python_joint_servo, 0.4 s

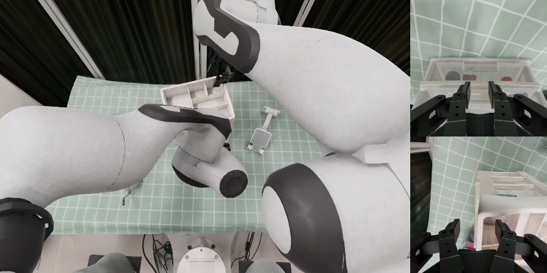R joints 9 23 3 -95 16 115 31, 630 -60 245, -9 26 -96, -95 -32 0, 50. L joints 7 20 -48 -138 86 137 5, 432 -45 96, 55 18 -82, -32 95 -1, 26. Camera 166 -40 848, 38 0 -93, 3 -100 1
right.servo_j([0.162, 0.403, 0.053, -1.654, 0.279, 2.005, 0.548])
right.gripper.move(0.050)
left.servo_j([0.117, 0.343, -0.839, -2.406, 1.494, 2.390, 0.084])
left.gripper.move(0.026)

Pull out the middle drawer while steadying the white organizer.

right.servo_j([0.161, 0.400, 0.052, -1.654, 0.279, 2.002, 0.548])
left.servo_j([0.117, 0.333, -0.841, -2.413, 1.495, 2.391, 0.077])
left.gripper.move(0.027)
